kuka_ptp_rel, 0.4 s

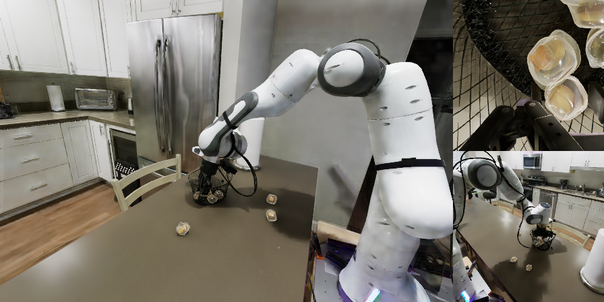R joints -3 22 -2 -120 27 150 -70, 621 -39 21, 20 19 -96, -68 74 1, 49. Camera 224 558 483, 40 -85 -33, -89 -45 7

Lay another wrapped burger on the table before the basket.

PTP_REL {A1 0.14, A2 0.04, A3 -0.08, A4 0.04, A5 0.02, A6 0.01, A7 0.05}
GRIP(29.6)
